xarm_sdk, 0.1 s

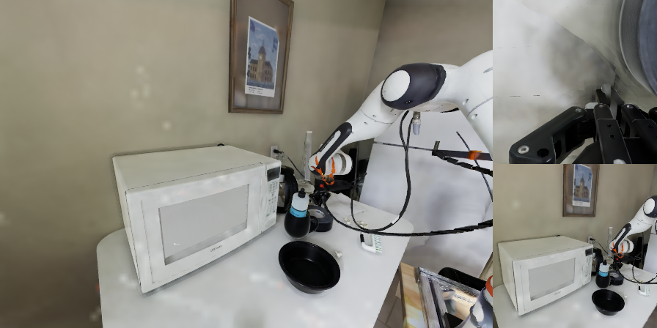R 441 457 18, -1 0 -100, -86 51 1, 8. Camera -464 259 495, 76 58 -29, 61 -79 4
arm.set_servo_cartesian([441.3, 457.1, 17.8, 179.7, -0.1, -120.6])
arm.set_gripper_position(80)

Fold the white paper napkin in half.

arm.set_servo_cartesian([443.2, 461.0, 14.8, 179.7, -0.1, -120.6])
arm.set_gripper_position(0)
